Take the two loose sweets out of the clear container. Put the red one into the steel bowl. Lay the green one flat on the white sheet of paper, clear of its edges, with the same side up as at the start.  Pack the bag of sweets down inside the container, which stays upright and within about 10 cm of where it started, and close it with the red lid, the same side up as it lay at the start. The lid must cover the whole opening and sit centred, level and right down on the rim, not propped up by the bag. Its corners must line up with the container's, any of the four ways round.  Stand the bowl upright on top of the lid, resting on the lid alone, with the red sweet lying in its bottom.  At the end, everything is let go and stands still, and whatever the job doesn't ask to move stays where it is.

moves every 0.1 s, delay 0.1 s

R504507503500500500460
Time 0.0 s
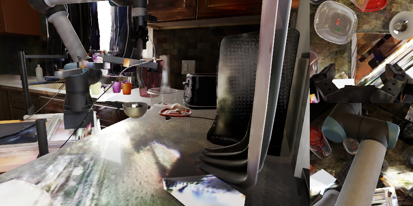C513 R480498541501600501455501411085

R509514506500499501460
R519532513501499501460
R525544517502498502473
R531557522502498502488
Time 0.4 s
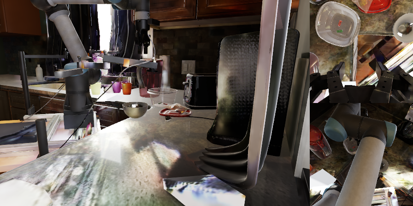C513 R486506545501600502456502410044

R533559523502498503500
R533561524502498503500
R533561524502498503500
R531558523501498503500
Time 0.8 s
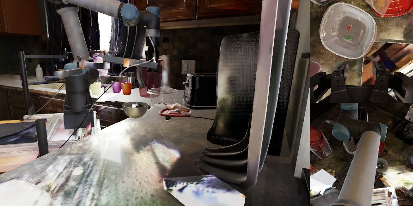C513 R499527553498600505458503409042

R530556522501498503500
R521543517501498503500
R514530512
R506514506
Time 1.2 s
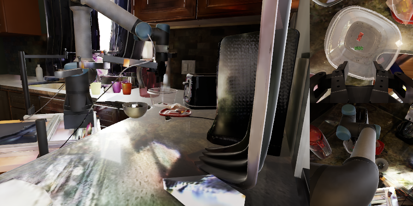C513 R508543559495600506460503408042

R502506503
hold
R499501501
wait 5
R499508501500505500500
R499516501500509500500
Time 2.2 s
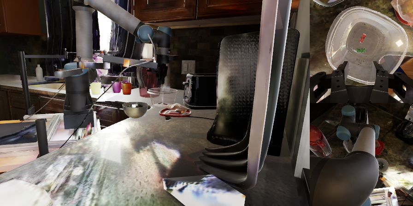C513 R509545560495600506459503409042

R499532502500514500500
R499543502500515500500
R498552501500511500500
R498552500500505500500
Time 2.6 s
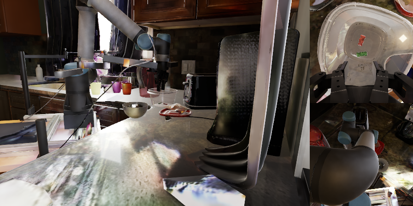C513 R509558560497600506444503417042

R499542500
R499533500
R499520500
R498514499
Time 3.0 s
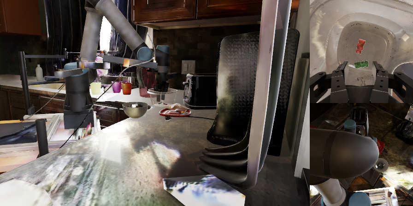C513 R509571560497600506444503417042

R499507499
R499504499
hold
hold
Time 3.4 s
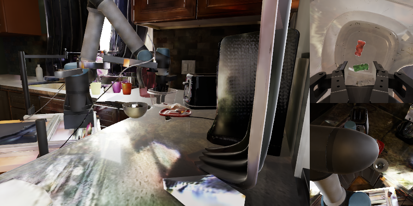C513 R509573560496600506444503417042

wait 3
R499500500500500500460
R499500500500500500460
R500500500500500500460
R501500500500500500474
